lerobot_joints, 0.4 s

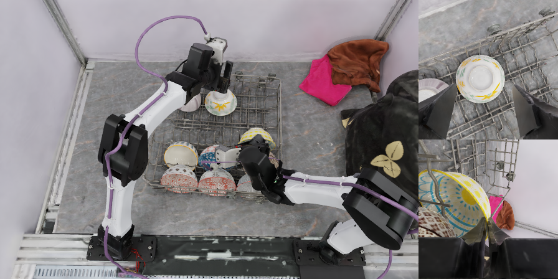R joints 52 87 35 22 39 -66, 322 -100 131, 91 16 -39, 40 -1 92, 4. L joints -28 122 104 -16 2 -5, 523 25 171, 72 -42 -56, -45 -89 9, 73. Camera -143 26 978, 48 2 -88, 2 -100 -2
{"right_j1.pos": 52.1, "right_j2.pos": 86.8, "right_j3.pos": 34.6, "right_j4.pos": 22.3, "right_j5.pos": 39.0, "right_j6.pos": -66.0, "right_grip.pos": 5, "left_j1.pos": -27.8, "left_j2.pos": 121.8, "left_j3.pos": 103.6, "left_j4.pos": -16.0, "left_j5.pos": 2.1, "left_j6.pos": -4.6, "left_grip.pos": 85}

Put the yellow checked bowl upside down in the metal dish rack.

{"right_j1.pos": 54.2, "right_j2.pos": 82.5, "right_j3.pos": 34.1, "right_j4.pos": 29.7, "right_j5.pos": 45.7, "right_j6.pos": -74.3, "right_grip.pos": 0, "left_j1.pos": -24.7, "left_j2.pos": 108.1, "left_j3.pos": 98.7, "left_j4.pos": -26.9, "left_j5.pos": 18.2, "left_j6.pos": -17.8, "left_grip.pos": 87}
